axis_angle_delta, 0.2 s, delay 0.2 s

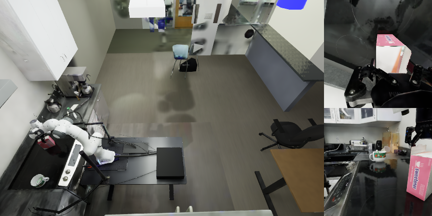R 707 -176 142, 13 7 -99, -52 86 -1, 89. Camera -718 854 1877, -1 -66 -75, -100 1 0

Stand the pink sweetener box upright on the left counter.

position: 1.1 0.1 -0.6; rotation: 0.60 -0.78 0.19 1.3; gripper: 8.9
